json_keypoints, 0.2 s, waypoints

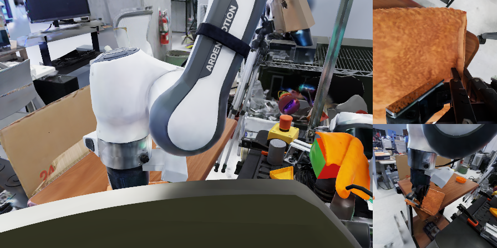R 456 316 24, -3 6 -100, -50 86 7, 9. Camera 195 624 475, 38 -79 -48, -90 -44 0
{"arm": {"points": [459.9, 308.1, 143.7, 463.3, 303.0, 23.0, 448.6, 328.1, 25.1]}}

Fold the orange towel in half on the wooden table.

{"arm": {"points": [486.8, 259.8, 199.2, 474.1, 280.3, 81.2, 464.0, 297.0, 86.9]}}
